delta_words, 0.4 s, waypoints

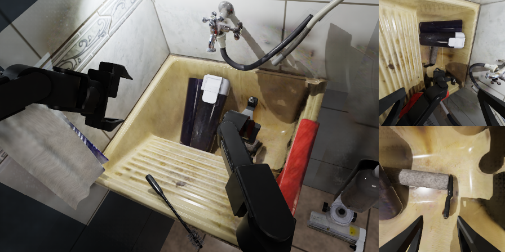R 25 787 500, 15 93 34, 86 5 -51, 45. L -259 441 418, 27 82 50, 35 -57 75, 99. Camera 986, -18 80 57, 98 21 0

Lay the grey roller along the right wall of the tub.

R right 16 down 8 away 2 tipnear 2 cw 4 tipleft 1 close 1 L right 3 near 1
